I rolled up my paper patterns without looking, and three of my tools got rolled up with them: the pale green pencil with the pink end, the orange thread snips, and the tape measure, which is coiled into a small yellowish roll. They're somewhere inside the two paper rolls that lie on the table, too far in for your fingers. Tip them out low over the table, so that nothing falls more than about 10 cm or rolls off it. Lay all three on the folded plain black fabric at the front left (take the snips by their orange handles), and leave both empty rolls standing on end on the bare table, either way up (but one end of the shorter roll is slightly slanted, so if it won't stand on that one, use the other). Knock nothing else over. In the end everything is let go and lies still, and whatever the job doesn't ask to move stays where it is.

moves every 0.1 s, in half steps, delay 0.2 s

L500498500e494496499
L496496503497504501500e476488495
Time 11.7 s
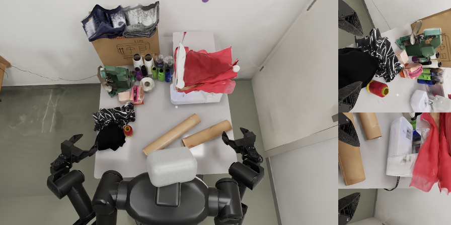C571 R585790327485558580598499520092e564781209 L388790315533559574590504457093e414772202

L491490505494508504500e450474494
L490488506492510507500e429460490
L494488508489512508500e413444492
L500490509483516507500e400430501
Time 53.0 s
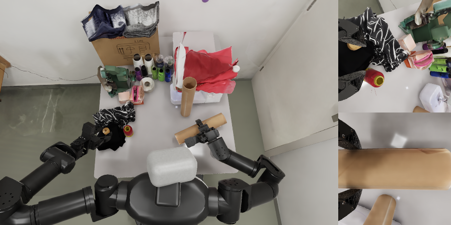C571 R543818335495588548458455579072e610755251 L407795326532574559588500452052e367687227

R452486517537496507490
R456486514532496502490
R462486515530498497490
R465480512527498491490
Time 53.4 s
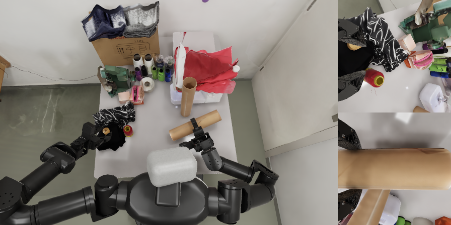C571 R534814340492571569458434562072e606761248 L407795326532574559588500452052e367687227

R469480505525496485490
R474476503523496480490
R479476499518498477490
R479472497516496476490
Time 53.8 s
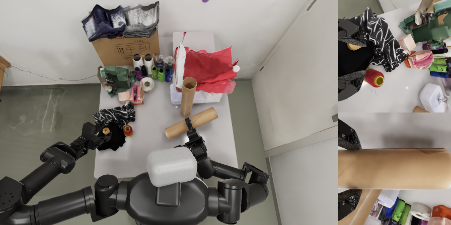C571 R528809342497557582450428548072e600766248 L407795326532574559588500452052e367687227

R479470497518494477490
R481474498517494479490
R479476497518492482490
R481472498518492480490
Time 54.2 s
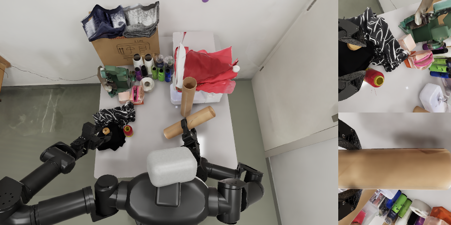C571 R524803341503547588437433538072e596769249 L407795326532574559588500452052e367687227

R482472496518492480490
R484464497518490480490
R487460498519488478490
R495450502521486475490
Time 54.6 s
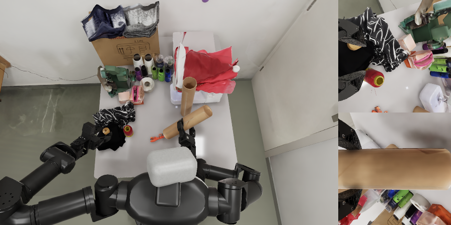C571 R521797340503535594425438525072e595770249 L407795326532574559588500452052e367687227

R496444503521486475490
R501440503524484474490
R505442504524482474490
R511450505520482472490
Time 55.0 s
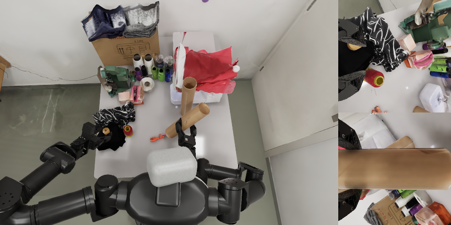C571 R520787340498520598413451508072e600765250 L407795326532574559588500452052e367687227

R512452508520482472490
R517456510520480472490
R522462510520480472490
R515476505512488484490
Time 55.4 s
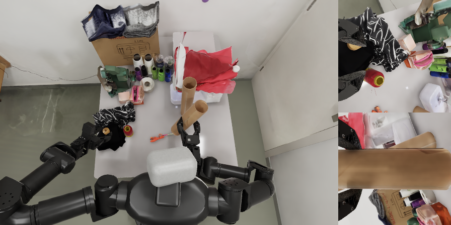C571 R522778341487508599405469490072e608757250 L407795326532574559588500452052e367687227

R505490503504496495490
R496496500
hold
hold
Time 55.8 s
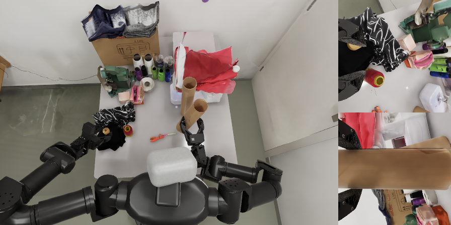C571 R524776342482504598404477484072e612752249 L407795326532574559588500452052e367687227

R523510509502504496490e504498497
R581542521502516487490e511490487
R652576531503528475490e518480476
R693586528505534467490e521476470
R685570516505530467490e519476474
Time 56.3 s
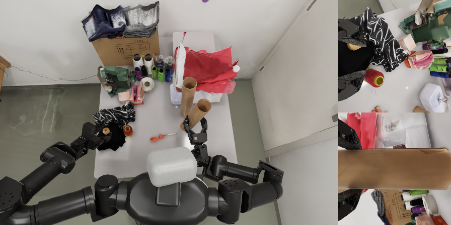C571 R539782346492503600402484492072e614750248 L407795326532574559588500452052e367687227

R628542506504518478490e513484482
R555518500503508490490e504494491
R512504499
hold
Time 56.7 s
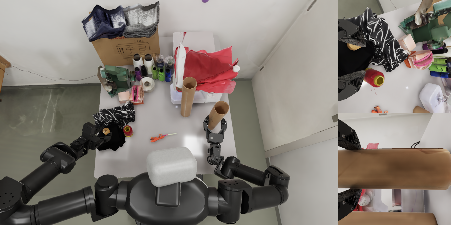C571 R565792348507500600400501507072e617747244 L407795326532574559588500452052e367687227

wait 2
R502504501
R502510501
R502512501
R500512500
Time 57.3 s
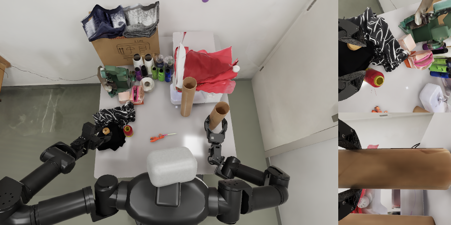C571 R565793348507500600400500507072e616748244 L407795326532574559588500452052e367687227

R498512499
R498510499
R500512500
R501516498
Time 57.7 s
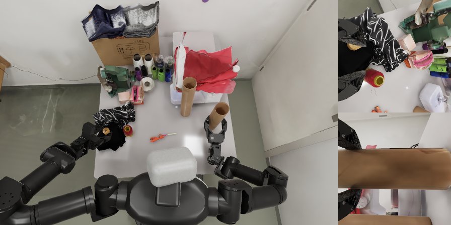C571 R565794348507499600400500507072e616749244 L407795326532574559588500452052e367687227

R500500500500500500490
R500500500
hold
hold
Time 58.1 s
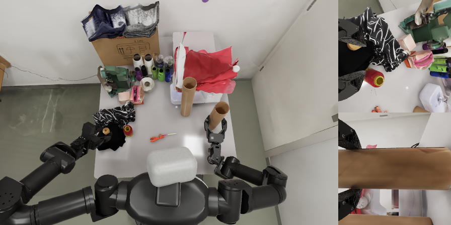C571 R565794348507499600400500507072e615749244 L407795326532574559588500452052e367687227

hold
R500502500500500500521
R500502500500500500521
R500500500500500500519
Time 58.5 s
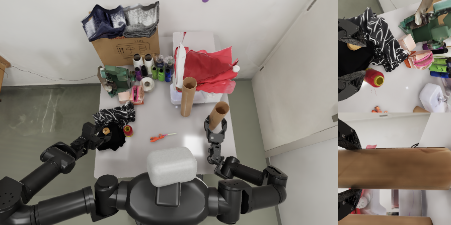C571 R565794348507499600400500507072e615749244 L407795326532574559588500452052e367687227

R500500500500500500510
hold
hold
hold
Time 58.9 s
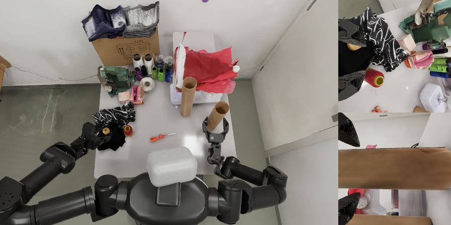C571 R565794348507499600400500507092e616748243 L407795326532574559588500452052e367687227

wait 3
R499480471
R496460438496500500500
R492452423486498502500
R491450422481498502500
R492450425474500503500
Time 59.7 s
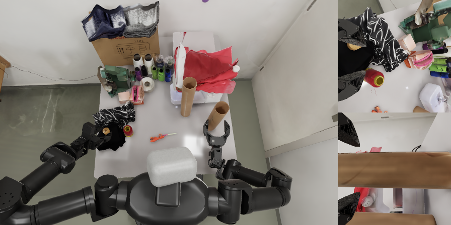C571 R565788339507503600400500507092e620741240 L407795326532574559588500452052e367687227

R490452424468500502500
R491466454481500502500
R496484485
hold
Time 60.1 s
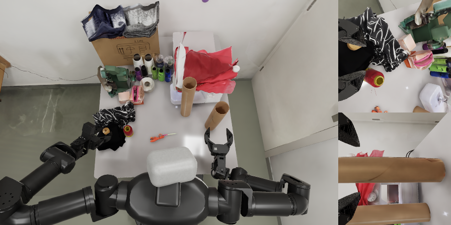C571 R564780326507520598400500507092e625727233 L407795326532574559588500452052e367688227

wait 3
L504500502e498504504
L514504507496502500500e496512509
L529508514493502501500e489524519
L545504522495504502500e486534529
L560502522492508503500e485542537
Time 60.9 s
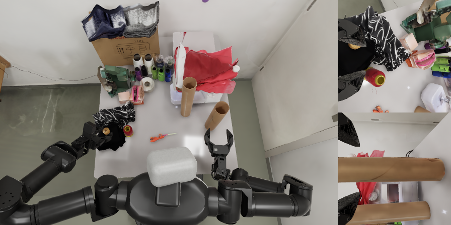C571 R564780326507520598400501507092e625725233 L410797327531577556588499452052e365691230

L571500519492512503500e484548543
L577490519493516505500e487550549
L577486510492518507500e489548555
L576476508495520511500e494546559
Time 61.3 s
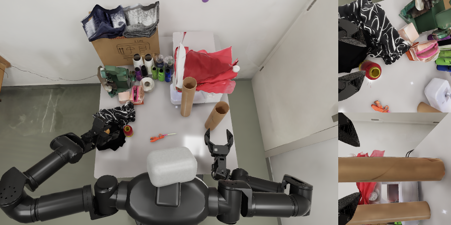C571 R564780326507520598400500507092e625725233 L422798328532583547584499445052e363699239

L571474501497522512500e498542559
L563468497498524513500e502538556
L551468496501522512500e504532551
L540468499504520511500e505524545
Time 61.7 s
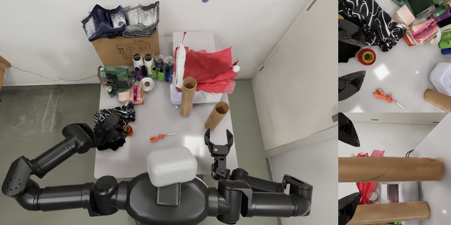C571 R564780326507520598400500507092e625725233 L433795327530587539576503435052e362706248

L529476499502516510500e505516536
L520484501502510505500e504510524
L510492503e503502508
hold
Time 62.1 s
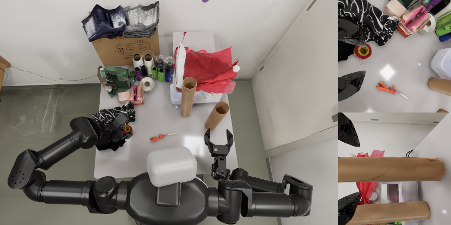C571 R564780326507520598400500507092e625725233 L439790326528589537568508428052e363710255

hold
hold
hold
L504500502e500502504
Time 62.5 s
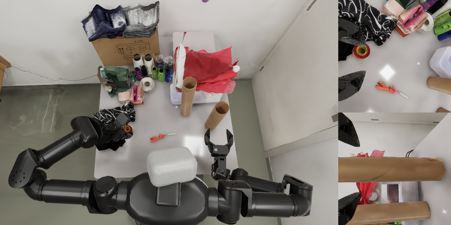C571 R564780326507520598400500507092e625725233 L439790327528588537568509427052e363712257

L515506505497502496500e503512517
L531518510494506495500e508524535
L544528514490506493500e515534552
L562536514488508492500e523542567
L575544514486512491500e533546580
L586552510483516494500e545546591
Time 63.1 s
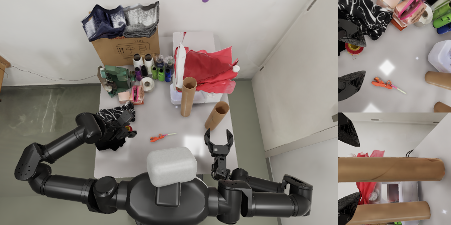C571 R564780326507520598400500507092e625725233 L448795329534589530565501424052e367717266

L595556506481518498500e561546600
L602560500482520500500e574542604
L603564494482524505500e588534604
L599566488484526510500e600524601
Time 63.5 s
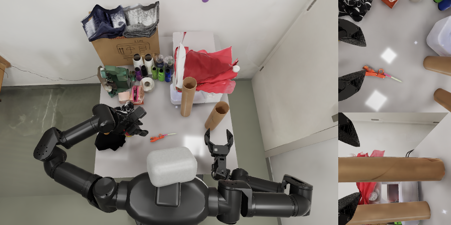C571 R564780326507520598400500507092e625725233 L469807330539591513553489416052e380726286

L594562485486528515500e612516596
L582560482489528519500e619508586
L571556485494528522500e622498574
L556552489499526526500e624490561
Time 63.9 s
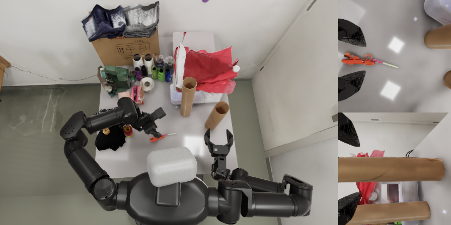C571 R564780326507520598400500507092e625725233 L485818327532595499540486409052e398729302

L545546495502526528500e622486550
L534538503505524527500e616484536
L525528508508520526500e603482525
L516520512508516524500e590480516
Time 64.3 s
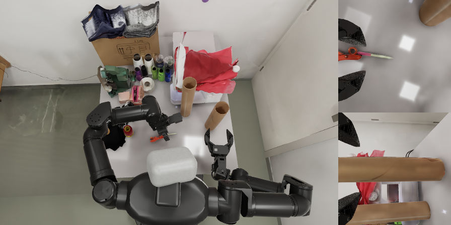C571 R564780326507520598400500507092e625725233 L495827325514599495524492403052e421727313

L513514515508514520500e573482509
L506510514506510514500e551486505
L502504510505506509500e530492501
L499502506e511496501
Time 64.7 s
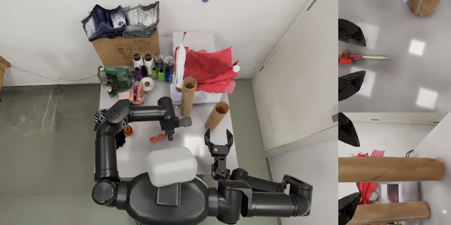C571 R564780326507520598400500507092e625725233 L498830327500600500515500401052e436724315

L498500504
L496502503
hold
hold
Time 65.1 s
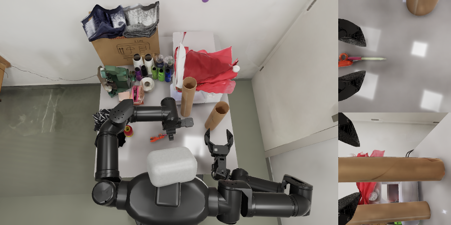C571 R564780326507520598400500507092e625725233 L498830328499600500514500401052e439724315

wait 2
L502502501500498500474
L504504502500498500474
L507506499501500498479
L507508499501500498491
L504508497e508490502
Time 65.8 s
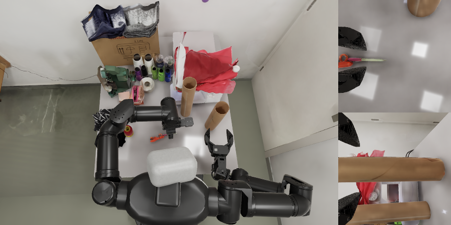C571 R564780326507520598400500507092e625725233 L498831328500600501515501401028e439724316

L504508497e511488501
L501506503
L504506502
L506506501
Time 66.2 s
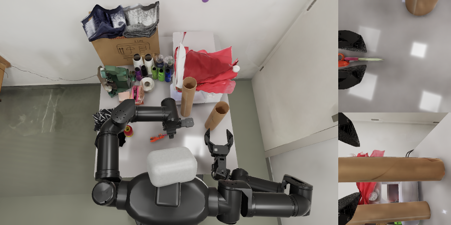C571 R564780326507520598400500507092e625725233 L499832328500600501515501401026e440723316

L505506498
L504508497
L504508497
L504510497
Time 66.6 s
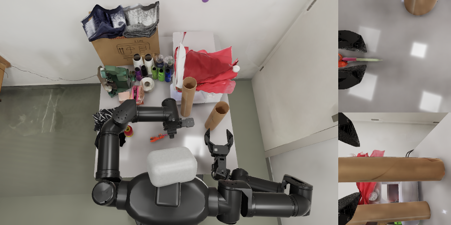C571 R564780326507520598400500507092e625725233 L499833329500600501515501401026e441724315

L503510499
L503508499
L504508497
L500500500
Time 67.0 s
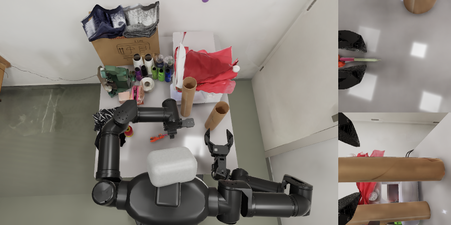C571 R564780326507520598400500507092e625725233 L500835329500600501515501401026e442724315

L500500500
hold
hold
L500500500500500500494
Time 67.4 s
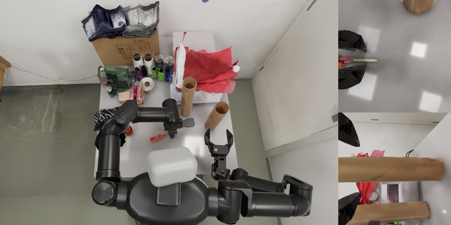C571 R564780326507520598400500507092e625725233 L500835329500600501515501401026e442724315

L500498500500500500494
L501498498500500500488
L501498498500500500488
L500500500500500500489
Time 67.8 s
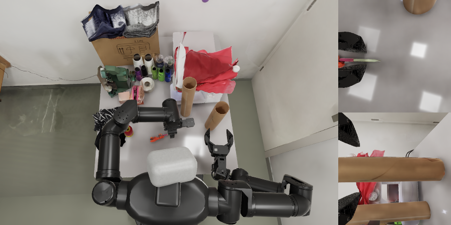C571 R564780326507520598400500507092e625725233 L500834329500600501515501401017e442724315

L501500498500500500492
L501500498500500500493
L501500498500500500495
L501500498500500500495
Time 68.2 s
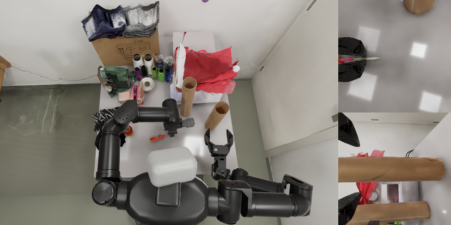C571 R564780326507520598400500507092e625725233 L500834329500600501515501401005e442724315

hold
hold
L487472498500494500504
L474442499500486500500
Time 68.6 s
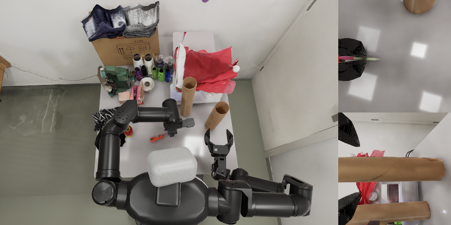C571 R564780326507520598400500507092e625725233 L499834328499600501516501401005e439723316

L453428506501476498500
L438430504501470498500
L418436500502466501500e407450495
L411438501502464501500e400444486
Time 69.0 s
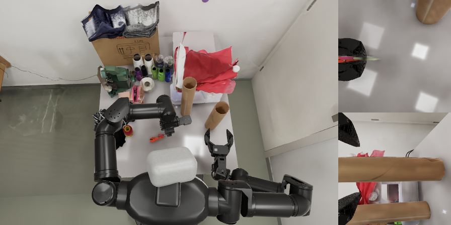C571 R564780326507520598400500507092e625725233 L491822327499600500530500405005e430719315

L397440502502462501500
L398442500502462501500
L400440496502462501500
L402440497500462500500
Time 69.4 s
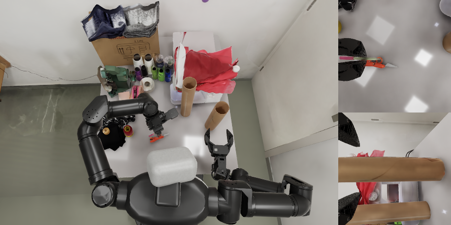C571 R564780326507520598400500507092e625725233 L473810326499600500554501416005e411710311

L402440497500460500500
L403440498502460501500
L402440495502462501500
L403440494501462498500
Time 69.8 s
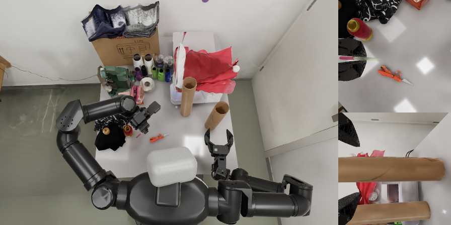C571 R564780326507520598400500507092e625725233 L452796324499600500577501436005e390703299

L443466499501476498500
L479490501502492501500
hold
hold
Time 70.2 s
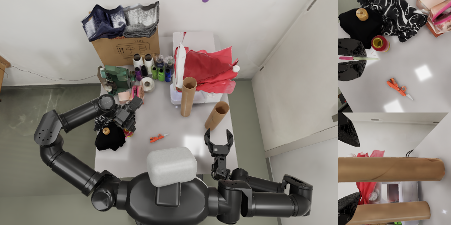C571 R564780326507520598400500507092e625725233 L442790324499600500585501447005e381700290

hold
hold
L483506507500492500500e493500492
L437522521502476501500e474504470
L376546532503454504500e452514439
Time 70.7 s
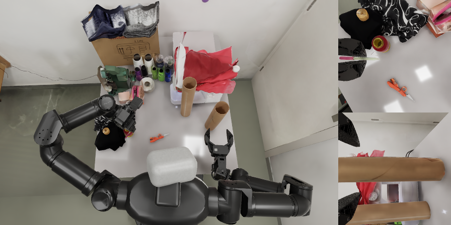C571 R564780326507520598400500507092e625725233 L442791324499600500585501448005e379701288

L330570525501438503500e439526415
L310590502500432500500e438538399
L313602473498434499500e445548394
L345606448497442496500e458552402
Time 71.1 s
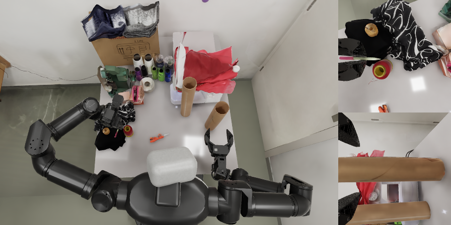C571 R564780326507520598400500507092e625725233 L412803329498600502598503482005e371705276

L388594442497454496500e474548421
L435564455497472496500e486534451
L475526479497488496500e496514480
L495504497
